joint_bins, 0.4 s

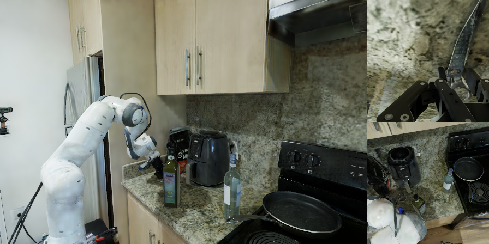R joints 7 35 28 -108 -61 122 129, 578 233 18, 28 -44 -86, 84 54 0, 33. Camera -33 -740 562, 61 78 -13, 79 -62 -1

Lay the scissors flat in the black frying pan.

127 128 128 128 129 128 127 1
